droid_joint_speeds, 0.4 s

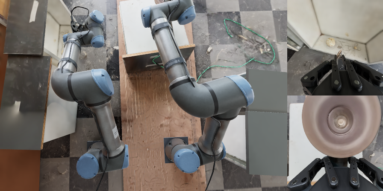R joints -76 -132 -58 -74 89 6, 808 -197 295, 11 1 -99, 12 -99 0, 57. L joints -82 -150 -63 -57 135 -96, 783 411 111, -9 70 -71, 98 20 7, 22. Camera 263 -23 1095, 11 -3 -99, -4 -100 2

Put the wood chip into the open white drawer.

[-0.01, -0.29, 0.37, -0.20, 0.02, -0.01, 0.81, 0.12, -0.39, 0.42, 0.33, 0.13, 0.64, 1.00]
